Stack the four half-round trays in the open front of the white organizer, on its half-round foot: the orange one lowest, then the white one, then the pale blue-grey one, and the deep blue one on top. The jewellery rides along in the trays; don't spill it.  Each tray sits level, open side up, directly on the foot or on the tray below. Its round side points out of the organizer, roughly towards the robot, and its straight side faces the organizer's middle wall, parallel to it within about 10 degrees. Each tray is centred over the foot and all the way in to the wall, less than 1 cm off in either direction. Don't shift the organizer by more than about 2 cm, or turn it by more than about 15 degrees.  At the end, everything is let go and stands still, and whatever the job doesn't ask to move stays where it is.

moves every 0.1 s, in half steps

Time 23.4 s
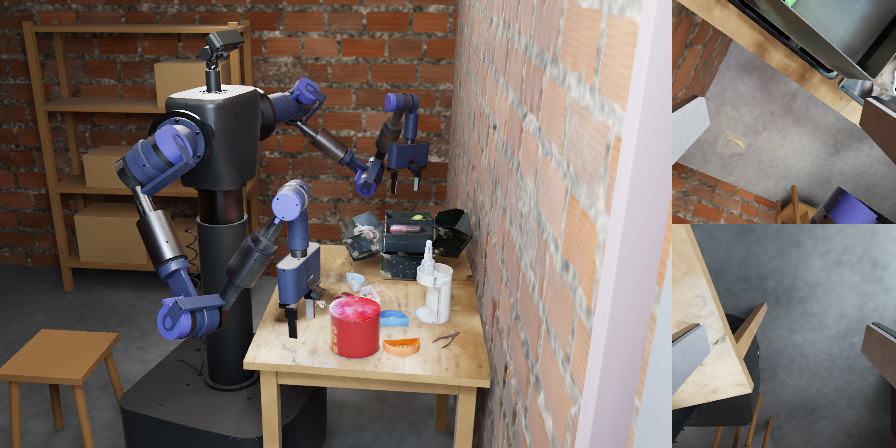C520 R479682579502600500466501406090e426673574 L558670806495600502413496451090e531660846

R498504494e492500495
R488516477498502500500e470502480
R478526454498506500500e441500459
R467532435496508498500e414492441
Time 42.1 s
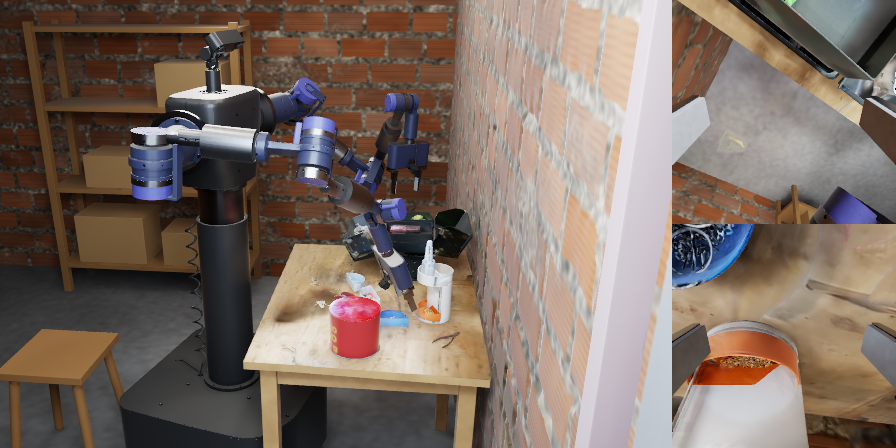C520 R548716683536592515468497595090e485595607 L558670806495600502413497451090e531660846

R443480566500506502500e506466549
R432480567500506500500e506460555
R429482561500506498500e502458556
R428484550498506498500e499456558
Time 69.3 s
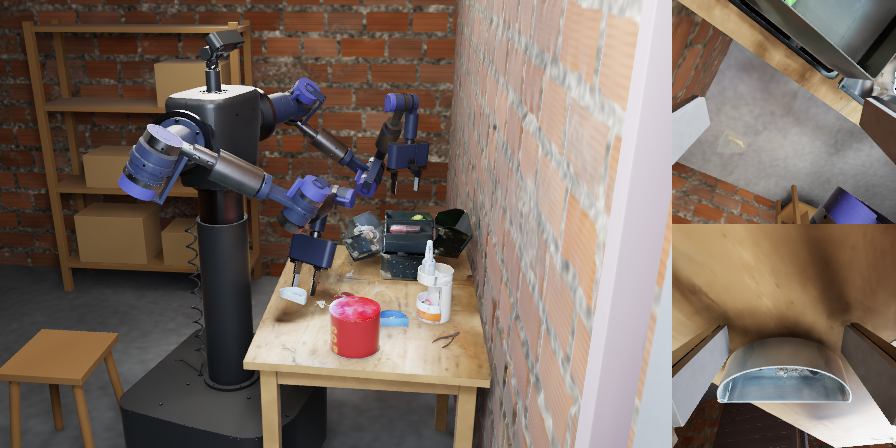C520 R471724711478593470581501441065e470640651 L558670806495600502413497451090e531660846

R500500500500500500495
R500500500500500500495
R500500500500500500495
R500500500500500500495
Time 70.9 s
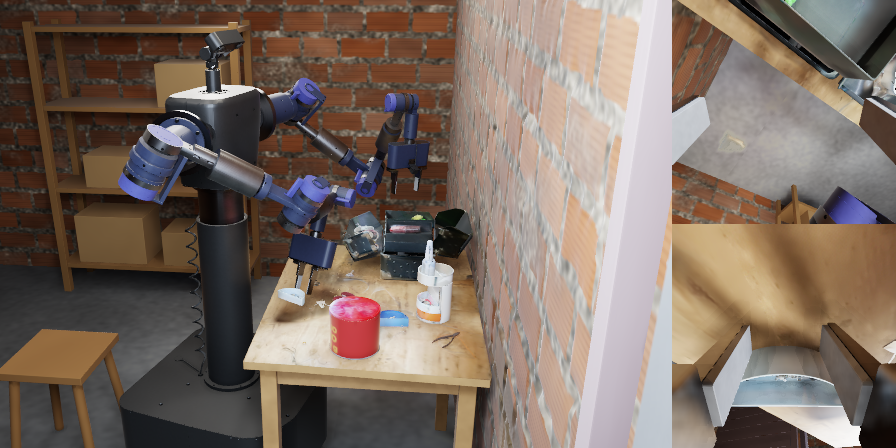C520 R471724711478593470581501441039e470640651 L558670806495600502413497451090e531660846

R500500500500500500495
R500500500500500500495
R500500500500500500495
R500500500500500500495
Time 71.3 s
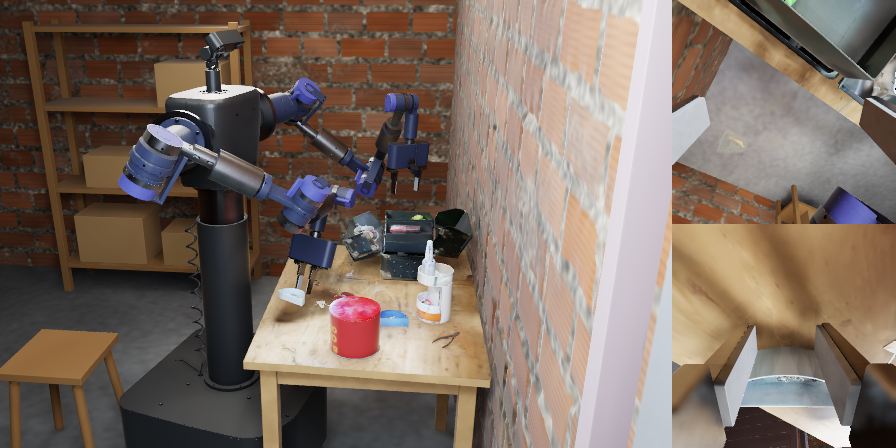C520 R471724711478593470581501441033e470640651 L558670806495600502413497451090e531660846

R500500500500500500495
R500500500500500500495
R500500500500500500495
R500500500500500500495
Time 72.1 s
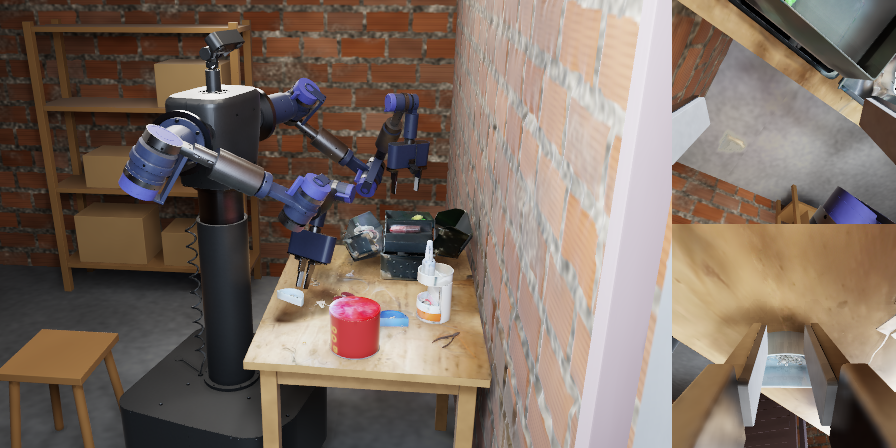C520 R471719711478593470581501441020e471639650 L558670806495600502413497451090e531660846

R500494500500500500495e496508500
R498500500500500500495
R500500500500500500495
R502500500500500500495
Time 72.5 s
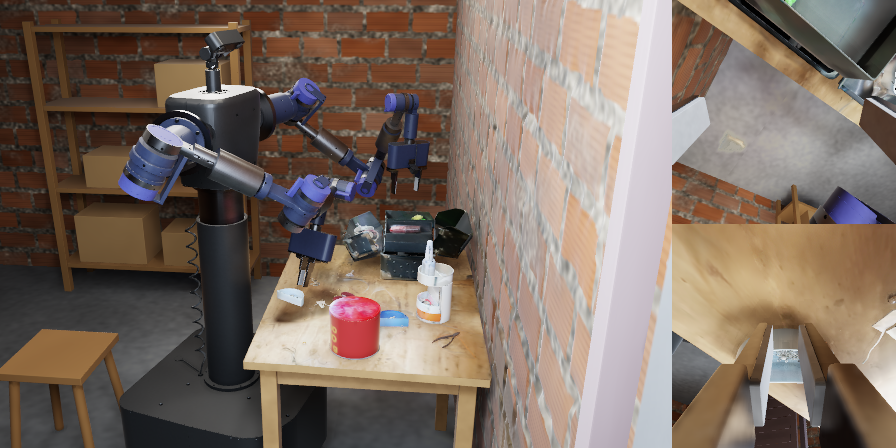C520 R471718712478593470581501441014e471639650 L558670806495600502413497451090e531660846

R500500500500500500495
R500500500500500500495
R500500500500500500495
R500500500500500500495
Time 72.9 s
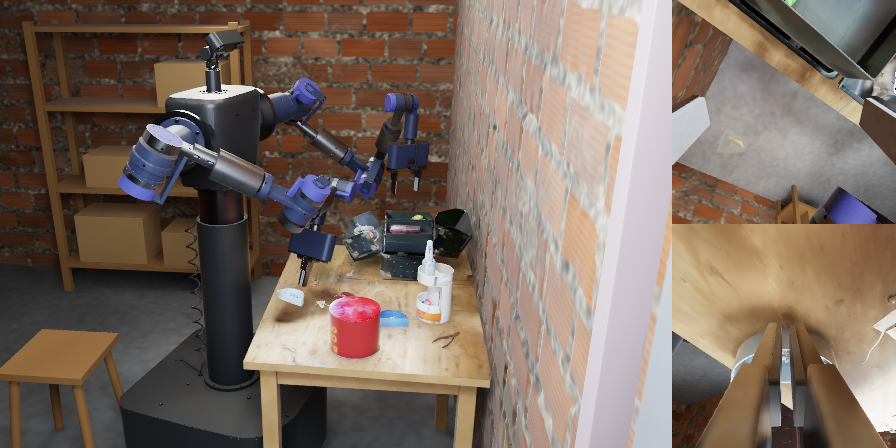C520 R471718712478593470581501441002e471639650 L558670806495600502413497451090e531660846

hold
hold
hold
R500500498500500500540
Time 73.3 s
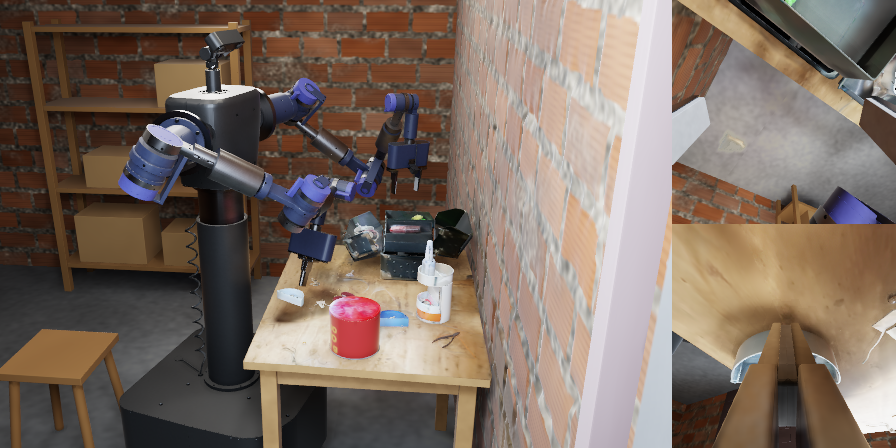C520 R471718711478593470581501441008e471639650 L558670806495600502413497451090e531660846

R500500500500500500540
R500500500500500500540
R500500500500500500540
R500500500500500500537
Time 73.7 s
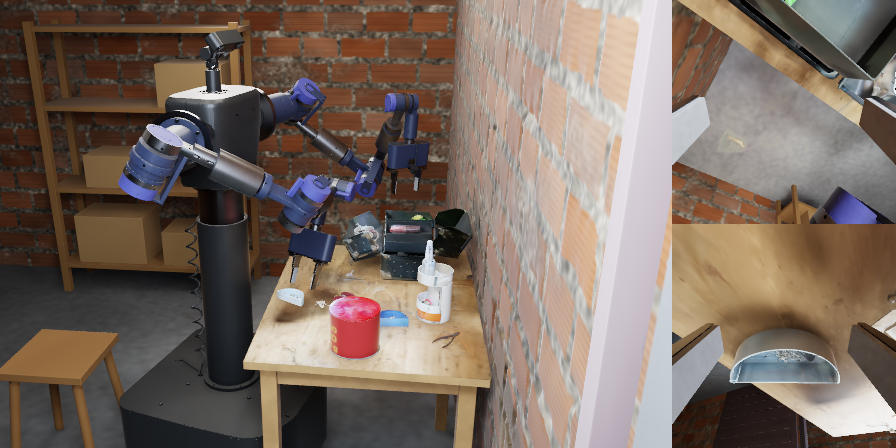C520 R471718711478593470581501441080e471639650 L558670806495600502413497451090e531660846

R500500500500500500516
hold
hold
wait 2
R513466517
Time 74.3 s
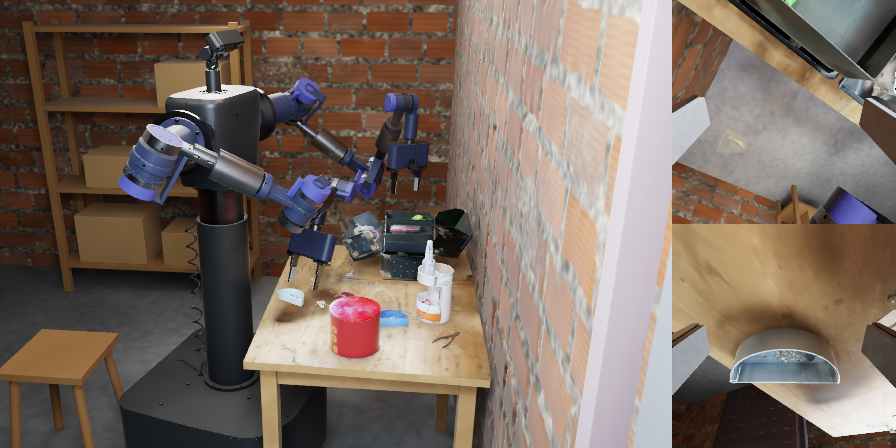C520 R471717712477593470581501441090e471639651 L558670806495600502413497451090e531660846

R524430532
R514454523
R504490506
hold
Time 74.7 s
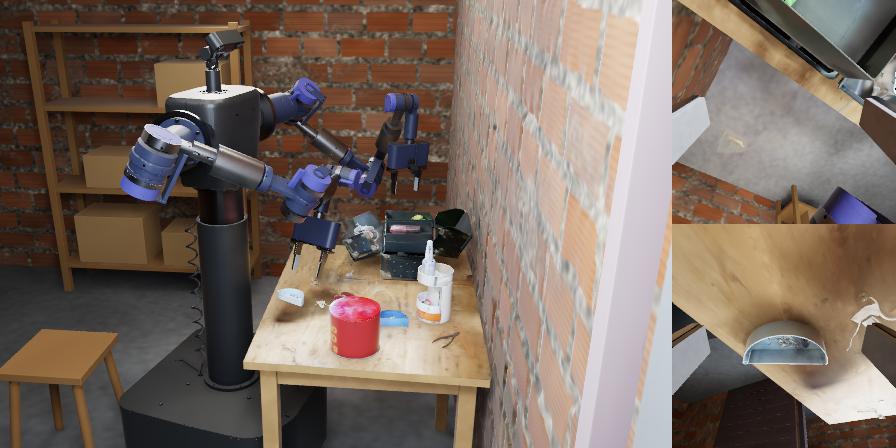C520 R474710716478593471581501441090e472634654 L558670806495600502413497451090e531660846

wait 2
R491498487e503506484
R473498460e508516452
R470498453e508518446
R486500475e504510474
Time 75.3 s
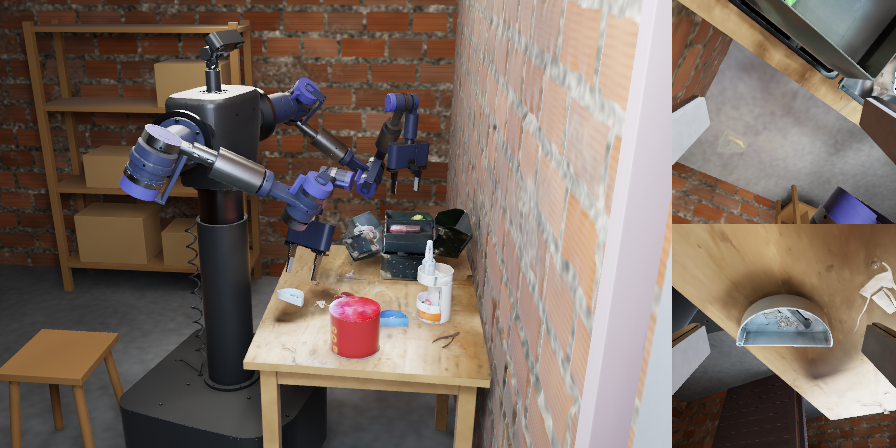C520 R469709709478593470581501442090e473637647 L558670806495600502413497451090e531660846

R498500494
hold
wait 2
R498528500e494512500
R494576498e484532499
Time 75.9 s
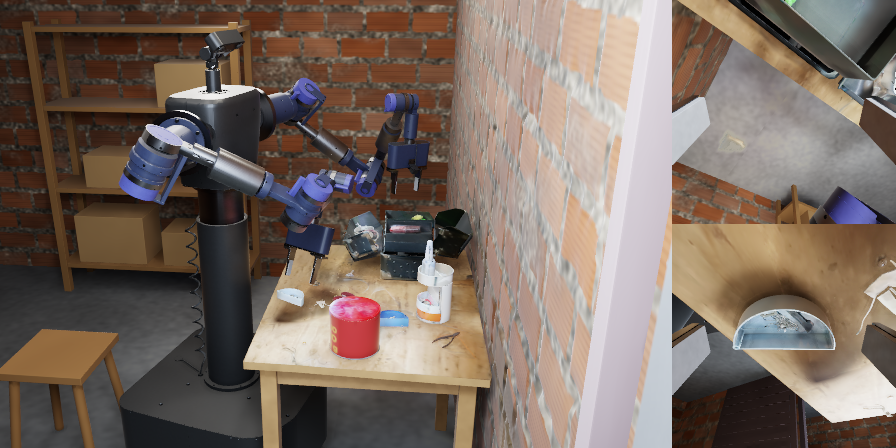C520 R469714708478593470581501441090e472638646 L558670806495600502413497451090e531660846

R493582493e482534499
R494538496e490516499
R498508500
hold
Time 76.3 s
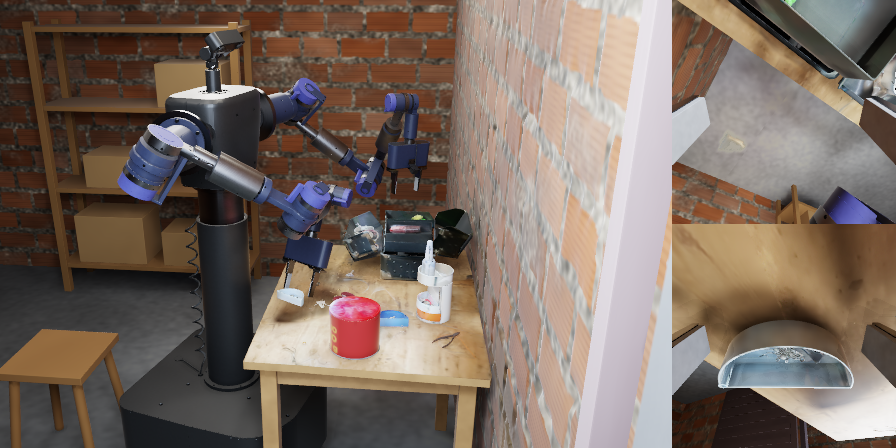C520 R468722707477593470581501441090e470642646 L558670806495600502413497451090e531660846

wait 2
R502504500e500500500
R502510502e498502504
R502510502e498502506
R502506502e498502504
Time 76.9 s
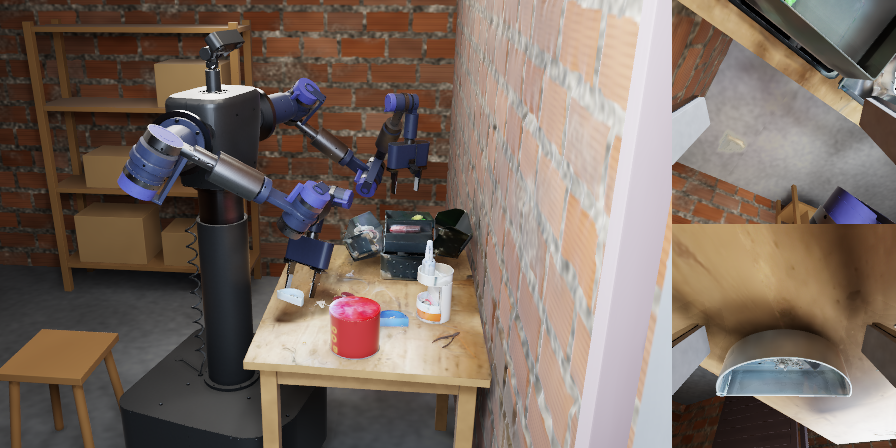C520 R468723708477593470581501441090e470642647 L558670806495600502413497451090e531660846

hold
hold
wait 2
R494500496
R491500489
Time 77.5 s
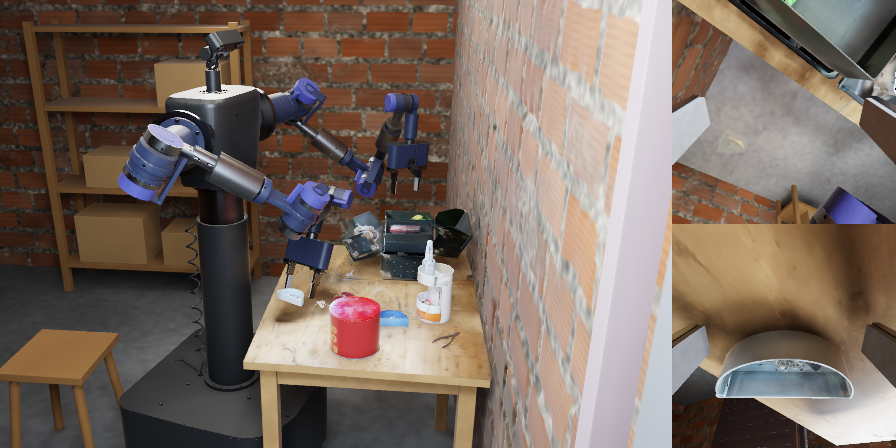C520 R468724708478593470581501442090e470643646 L558670806495600502413497451090e531660846

R491502487
R491502487
R493500489
R496500494
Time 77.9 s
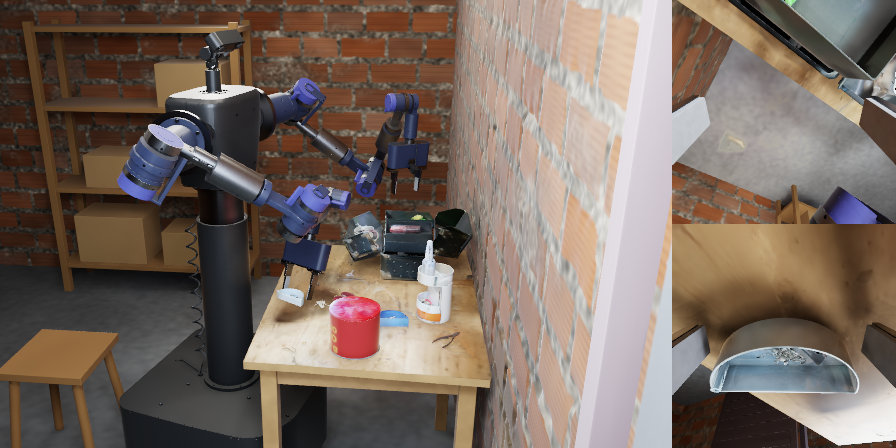C520 R466724706478593471581501442090e470644644 L558670806495600502413497451090e531660846

R498500498500500500495
R500500500500500500495
R500502500500502500495
R500500500500502500495
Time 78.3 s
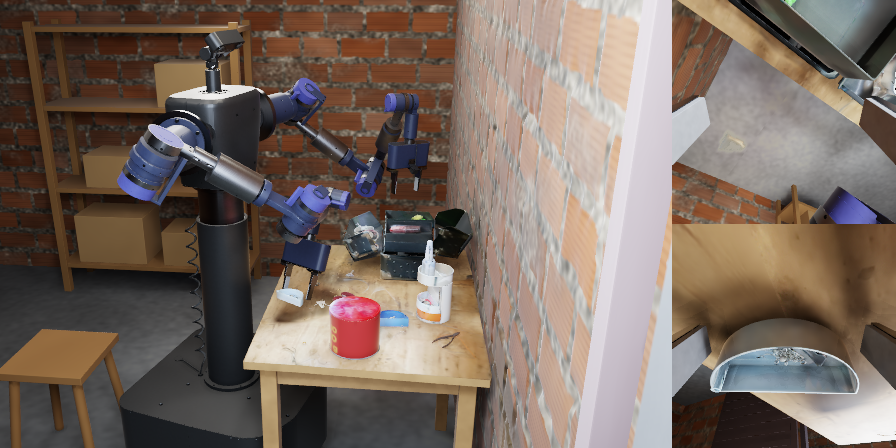C520 R466724705478593471581501441089e470644643 L558670806495600502413497451090e531660846

R498500500500500500495
R500478500500500500507
R500456500
R502472500
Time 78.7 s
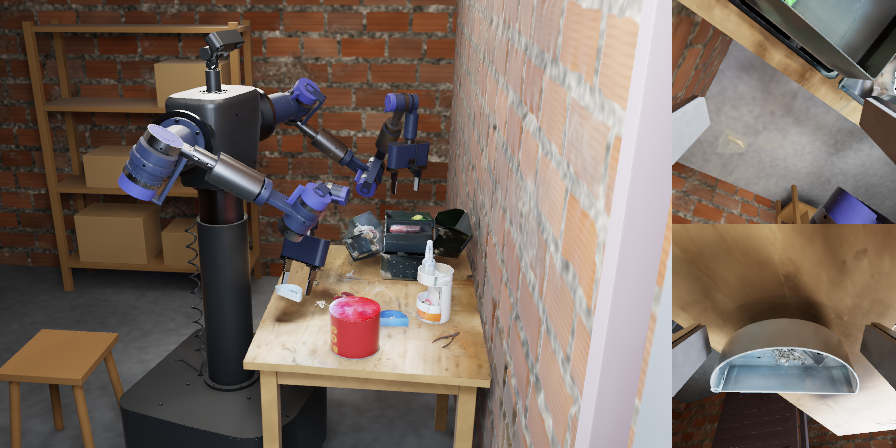C520 R466719705477593470581501441088e471643643 L558670806495600502413497451090e531660846

R502494500
Re494508502
Re494510502
hold
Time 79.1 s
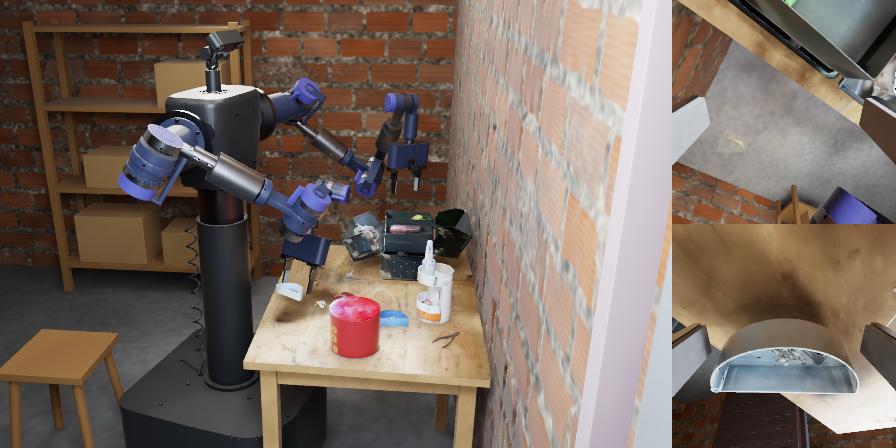C520 R466719705477593470581501441088e471643643 L558670806495600502413497451090e531660846

hold
hold
R502500500500498500500e500500500
R510498497502490498500e504494498
R523496494502482498500e508486495
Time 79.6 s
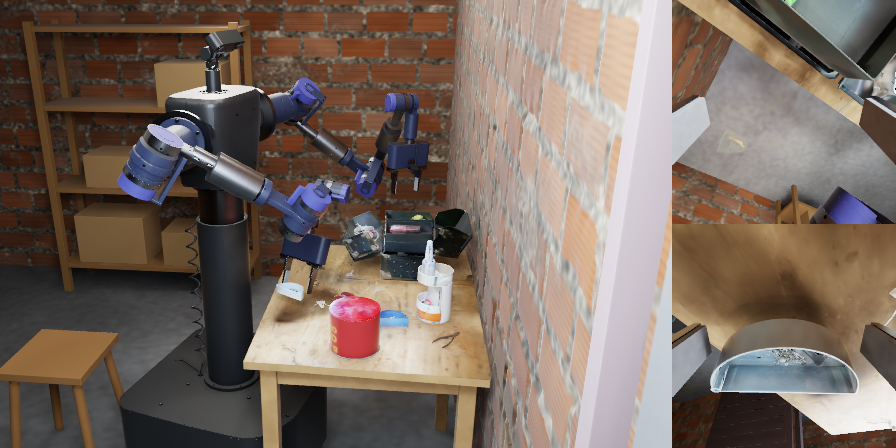C520 R467718705479593470584501446088e471642643 L558670806495600502413497451090e531660846

R535494491504474498500e514476495
R545492490506466496500e519470489
R553490486504462494500e521464490
R557486485502456496500e523458490
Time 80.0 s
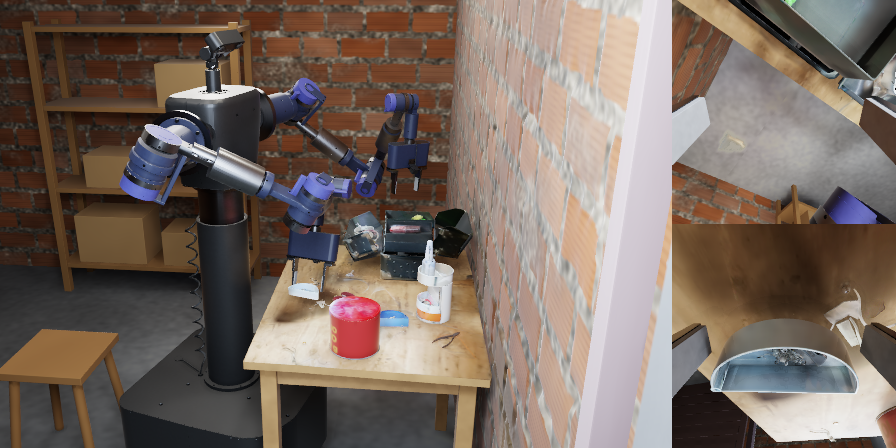C520 R477717702490595469596501471088e475635641 L558670806495600502413497451090e531660846

R562482483502452496500e523452488
R566480481500450496500e523450486
R570476480498448496500e521448488
R570472480496450496500e521446486
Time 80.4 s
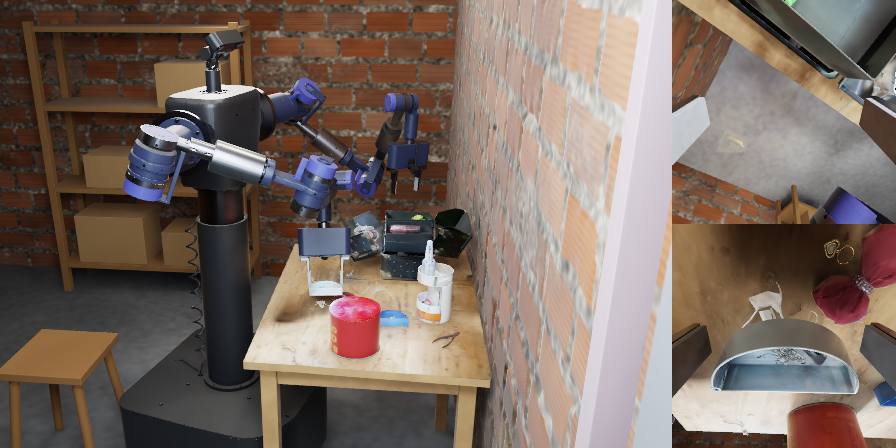C520 R491712699505595468599498510088e480625638 L558670806495600502413497451090e531660846

R566474477494452498500e519446487
R562472479494452498500e517446487
R558472479492456497500e513450487
R554474480490460497500e511456491
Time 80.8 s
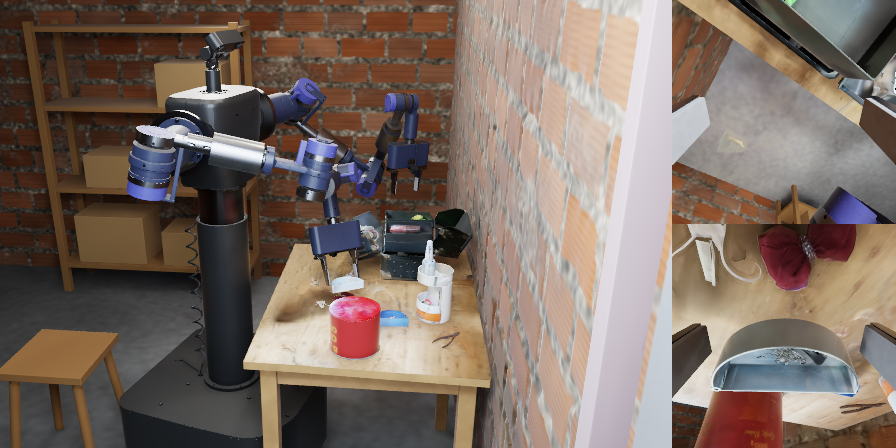C520 R504707694518593467590499544088e483614635 L558670806495600502413497451090e531660846

R545476484492466499500e509460491
R537478487494472500500e507466491
R527484488494480500500e505476492
R515490493496490500500e502488496
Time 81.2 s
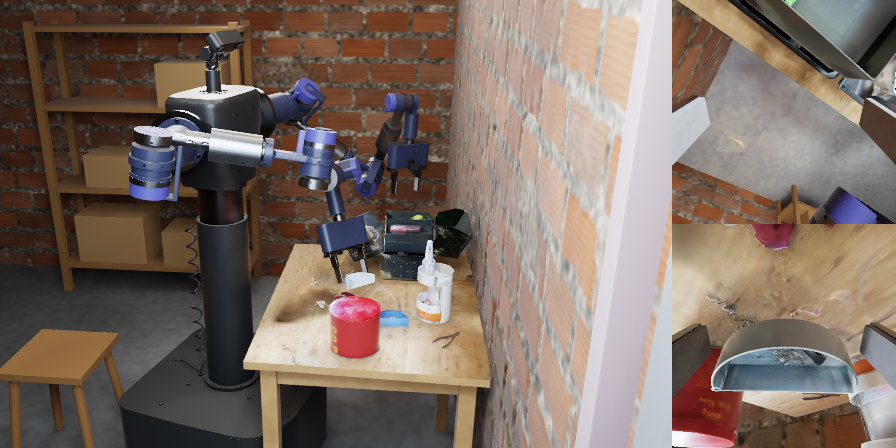C520 R511703692524591467580501560088e484608634 L558670806495600502413497451090e531660846

R506496498e500494498
hold
hold
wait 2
R502500500500498500500e500500498
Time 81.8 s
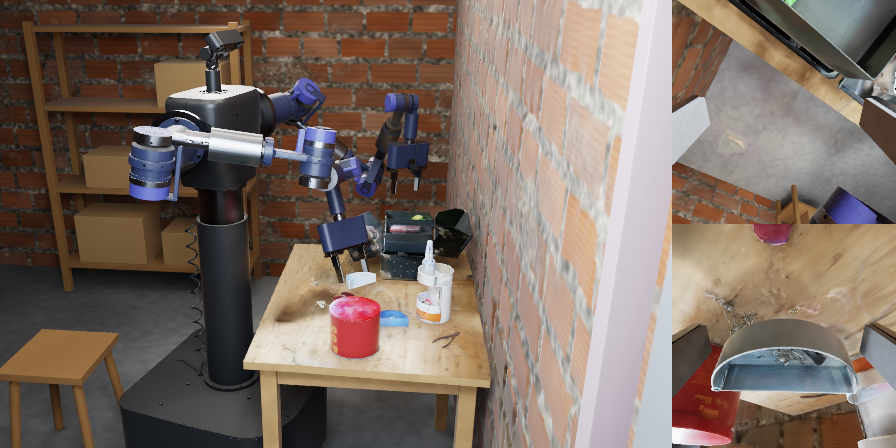C520 R511702691524591467579501561088e485607634 L558670806495600502413497451090e531660846

R506502498500494502500e500498494
R510506497502490504500e501498488
R514508495502486506500e501496482
R521510492501480508500e502496478
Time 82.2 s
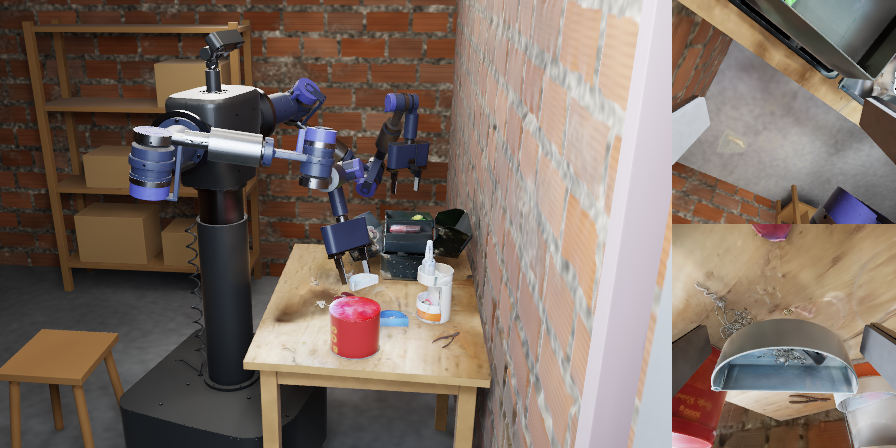C520 R514704691524592470572504569088e485607631 L558670806495600502413497451090e531660846

R525512492503476510500e502496472
R529514490505474510500e503496468
R533514489505472510500e503494466
R535512485505470508500e503494466
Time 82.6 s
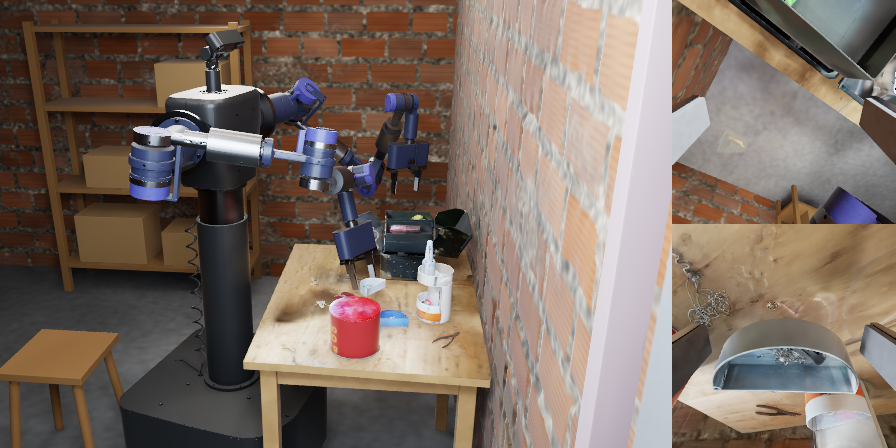C520 R520707689522595478555506583088e485606624 L558670806495600502413497451090e531660846

R539510483506468506500e501494462
R543510483506466506500e501494462
R545508484506464504500e499492462
R546504482506464502500e499492460
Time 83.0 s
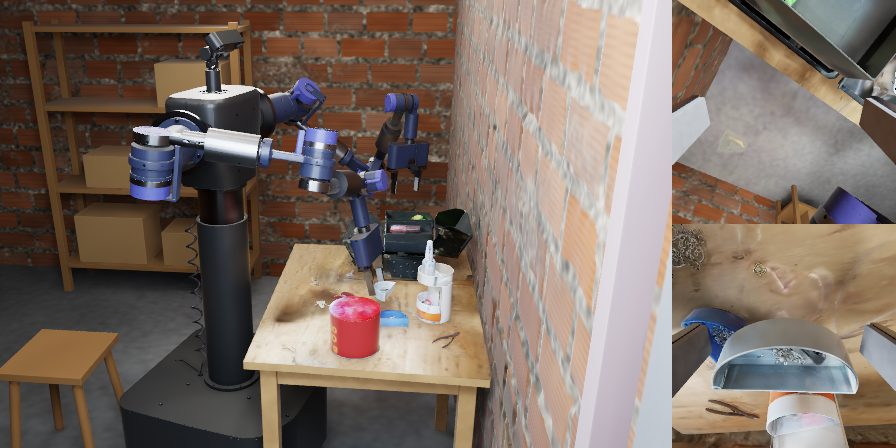C520 R529709686523597489529504595088e485604616 L558670806495600502413497451090e531660846

R548502480506464502500e497492460
R548502478506464500500e497492460
R548500478504466496500e495492459
R548496476504468494500e495494461
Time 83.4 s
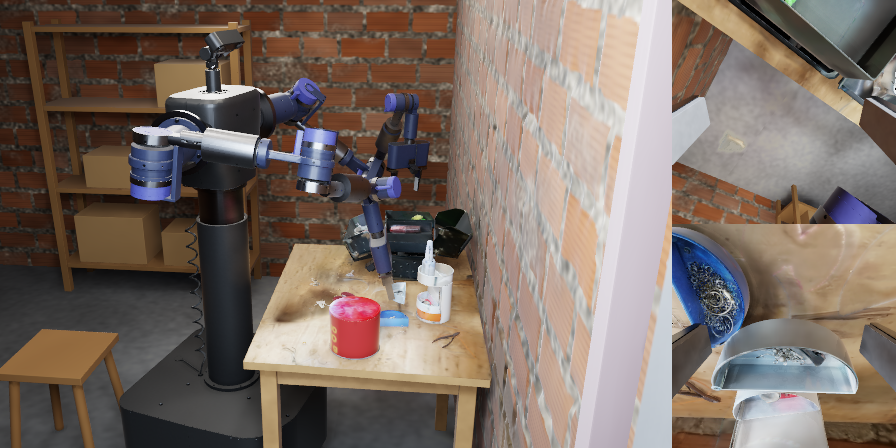C520 R539709682526597499502500600088e485603608 L558670806495600502413497451090e531660846

R546494476504468494500e495492461
R544492475502470494500e495492467
R540492479503474492500e494494471
R536492481503478492500e494496473
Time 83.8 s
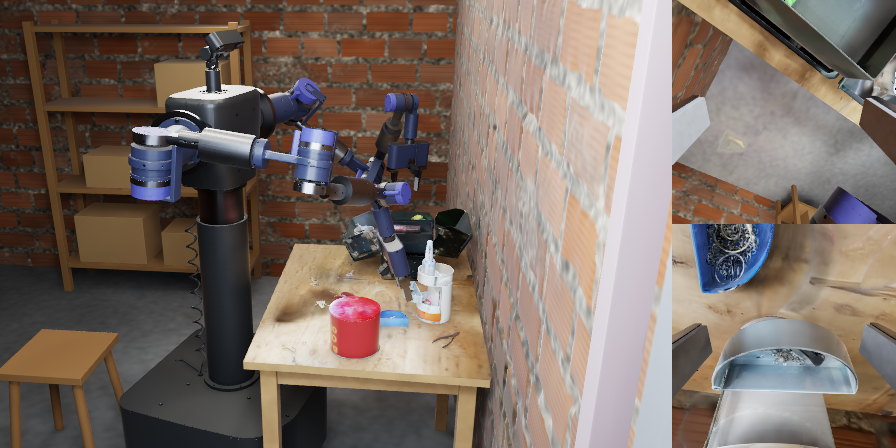C520 R548707678530595508479499598087e484601601 L558670806495600502413497451090e531660846

R532492480500482494500e496496478
R525494484500486494500e495496484
R519494489500490496500e497496488
R511496493500494498500e498498494
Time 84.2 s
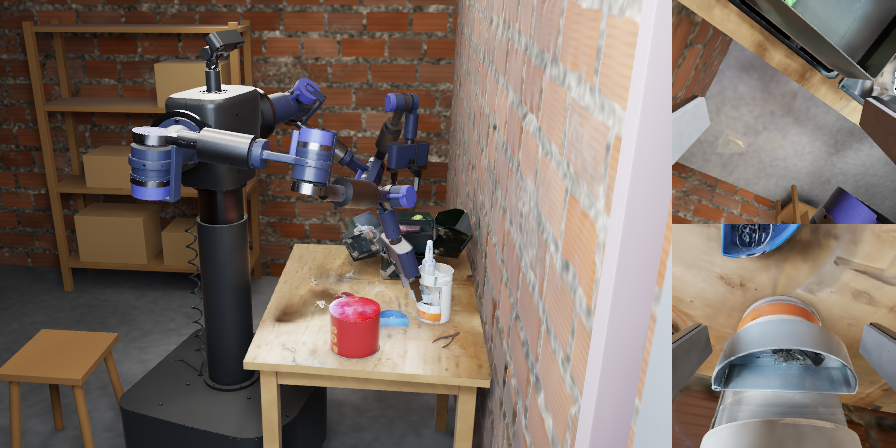C520 R553706674532594511470499595087e483601598 L558670806495600502413497451090e531660846

R504500498e498500496
hold
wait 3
R512506503500500498500e500506504
R532518507502500494500e503518514
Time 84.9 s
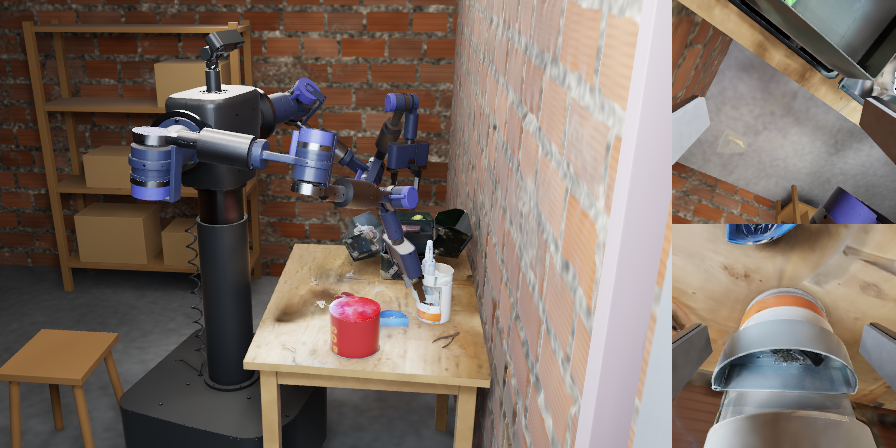C520 R556707674534593511469499595087e483601598 L558670806495600502413497451090e531660846

R531522509502500494500e503520514
R514512505e501510508
R502502502
hold
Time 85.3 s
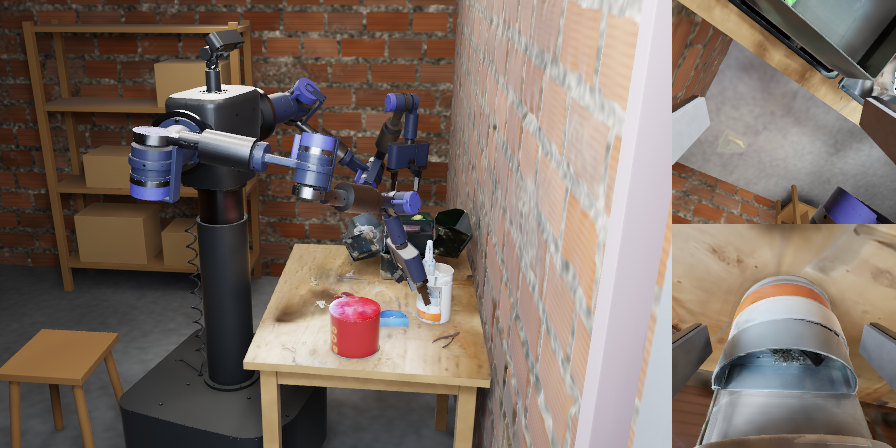C520 R559709675536593512469499595087e483603599 L558670806495600502413497451090e531660846

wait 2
R502502502
R502504502
hold
R500502502
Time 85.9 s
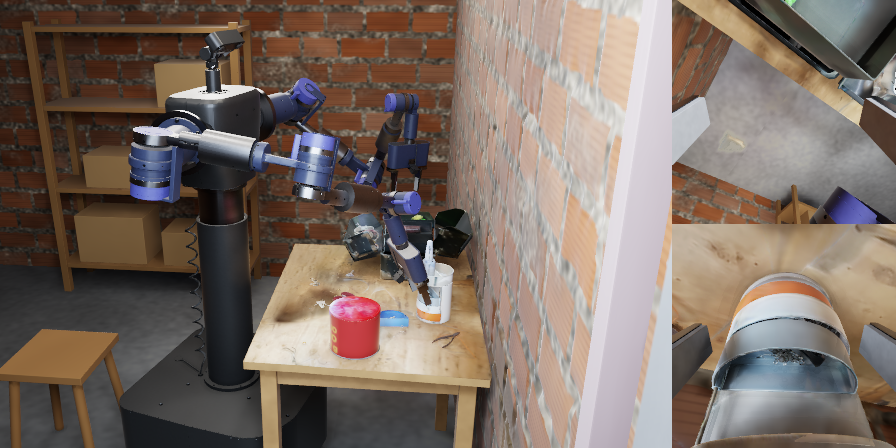C520 R559709675536593512469499595087e483604600 L558670806495600502413497451090e531660846

R500504502
hold
hold
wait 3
R500500500500500500514
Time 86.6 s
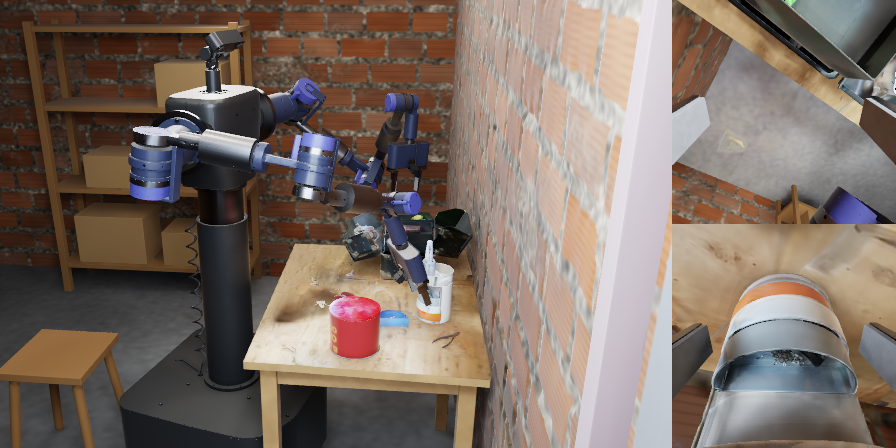C520 R559710676536593512469499595088e483603600 L558670806495600502413497451090e531660846

hold
R484484495498500502500
R469466489498500506500
R481476492
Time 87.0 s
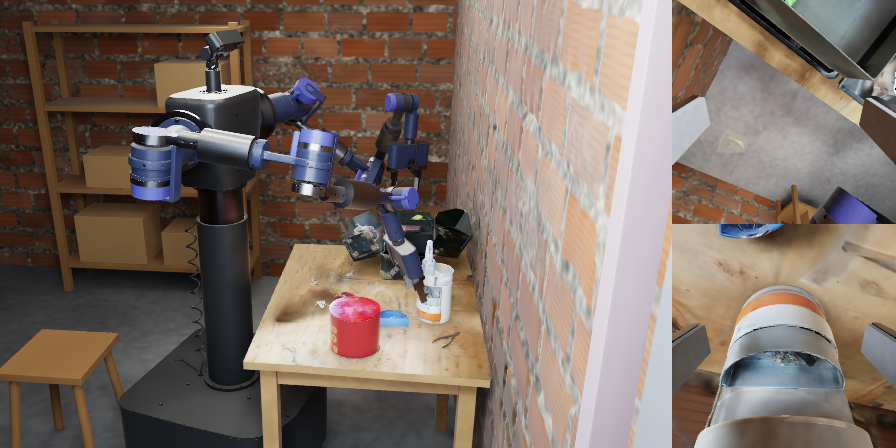C520 R556706675534593511469500595089e483601598 L558670806495600502413497451090e531660846

R498492496
hold
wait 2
R481510486499512512500e502502506
R431528464493536540500e506506523
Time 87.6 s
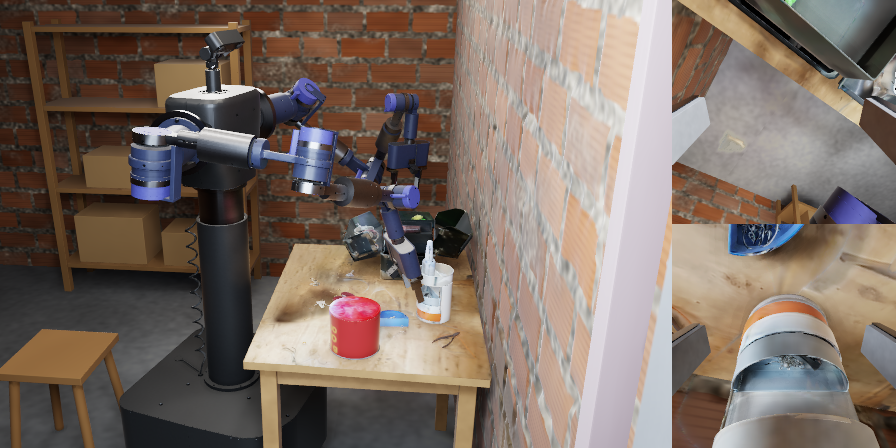C520 R551707672526596508477498597089e483600599 L558670806495600502413497451090e531660846

R391528461489548559500e507508537
R405510480492536548500e506506531
R460500495498514520500e501502510
R492500499
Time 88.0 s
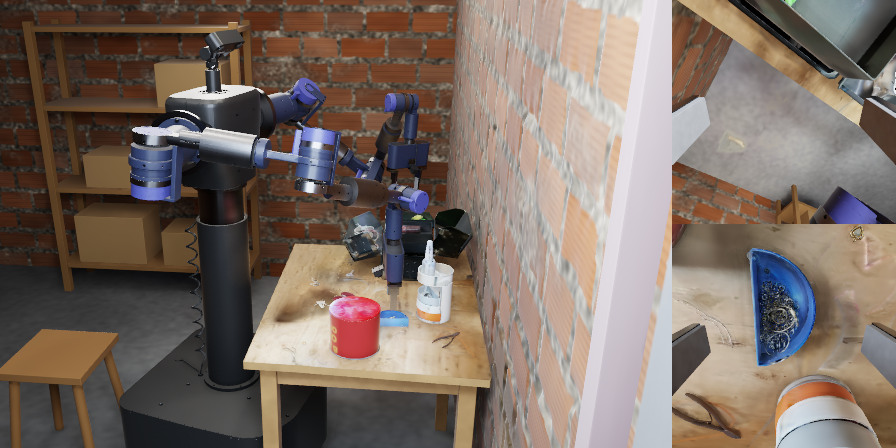C520 R537709668501600501498499600090e484602604 L558670806495600502413497451090e531660846

hold
hold
hold
R500512500500500500482
R498524498500502500482
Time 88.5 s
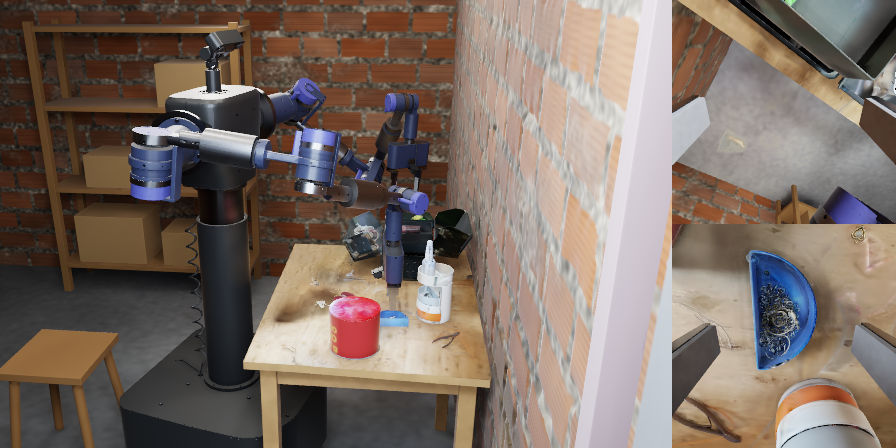C520 R537711668500600501498499600076e484602604 L558670806495600502413497451090e531660846

R496528498498502500495
R496528498
R498524500
R500512500
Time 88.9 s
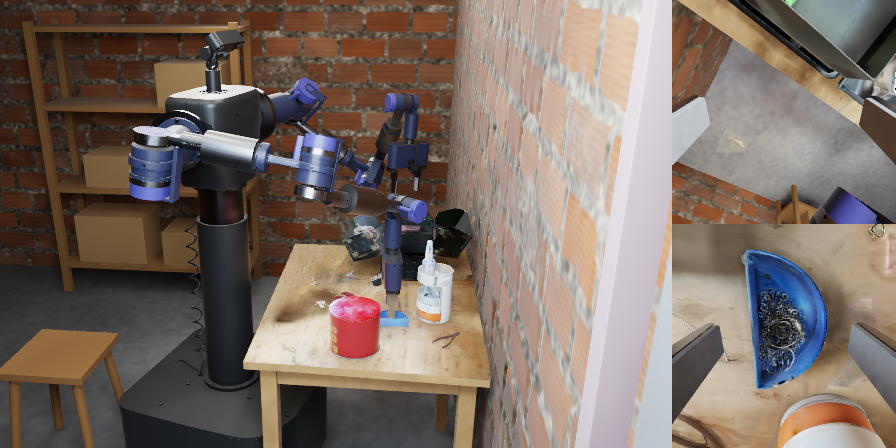C520 R536716667500600500499500600074e484605605 L558670806495600502413497451090e531660846

hold
hold
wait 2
R500508500
R500516500
